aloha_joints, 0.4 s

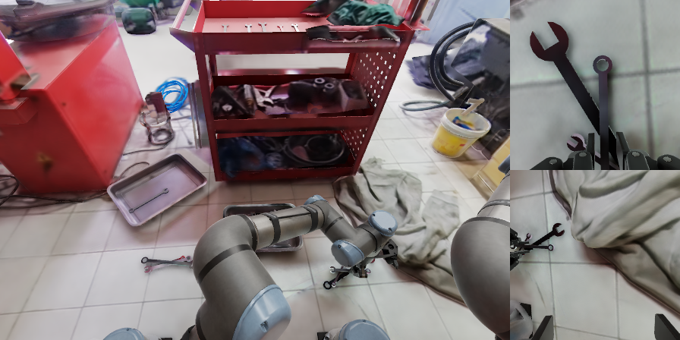R joints -143 -99 -87 -103 103 -56, 223 -717 271, 0 38 -93, 0 -93 -38, 88. L joints -149 -131 -76 -63 90 33, 262 -393 37, -1 0 -100, -100 5 1, 23. Camera -106 -15 959, 69 -3 -73, -3 -100 1
[-2.601, -2.293, -1.321, -1.103, 1.571, 0.584, 0.26, -2.498, -1.720, -1.517, -1.793, 1.803, -0.969, 1.00]

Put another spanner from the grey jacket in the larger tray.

[-2.600, -2.300, -1.330, -1.088, 1.571, 0.583, 0.25, -2.498, -1.720, -1.517, -1.793, 1.803, -0.969, 1.00]
